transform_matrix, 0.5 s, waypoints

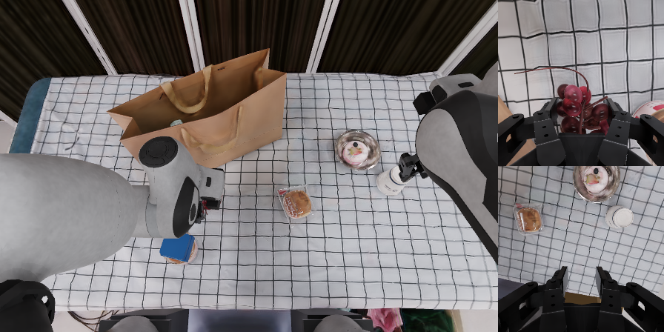R 338 -356 311, -5 2 -100, 20 -98 -3, 34. L 345 93 53, -3 -10 -99, -99 11 2, 54. Camera 131 -28 860, 37 -1 -93, -1 -100 0
right matrix: 0.979 0.199 -0.051 0.338 0.200 -0.980 0.016 -0.356 -0.047 -0.026 -0.999 0.311; gripper: 0.034
left matrix: -0.108 -0.994 -0.031 0.345 -0.989 0.110 -0.100 0.093 0.103 0.020 -0.994 0.053; gripper: 0.054

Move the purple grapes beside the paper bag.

right matrix: 0.979 0.196 -0.048 0.339 0.197 -0.980 0.015 -0.356 -0.044 -0.024 -0.999 0.310
left matrix: -0.062 -0.998 -0.007 0.355 -0.994 0.063 -0.086 0.090 0.086 0.001 -0.996 0.045; gripper: 0.014
